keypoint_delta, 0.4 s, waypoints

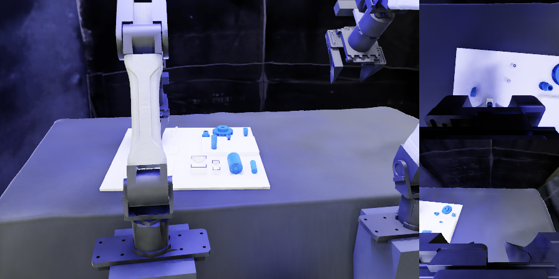R 346 233 966, -10 71 69, 99 1 14, 74. L -152 409 1013, -3 94 34, 99 -1 10, 28. Camera 441, 0 38 93, 100 0 0

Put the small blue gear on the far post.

R500500500500501500500501500 L501464494492492520501492521
